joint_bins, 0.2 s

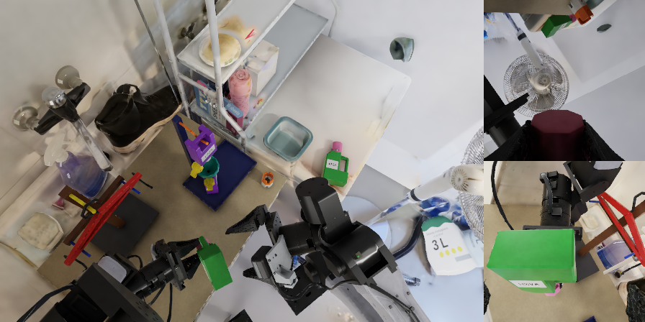R joints -4 22 26 -53 -59 -79, 133 -11 358, 40 84 -38, 84 -16 52, 93. L joints 16 111 43 -56 64 -15, 210 51 221, 0 -94 -35, 79 -21 57, 32. Camera 71 30 987, 32 -23 -92, -58 -81 0

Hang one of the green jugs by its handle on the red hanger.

128 128 128 128 128 128 254 128 130 129 126 128 132 0
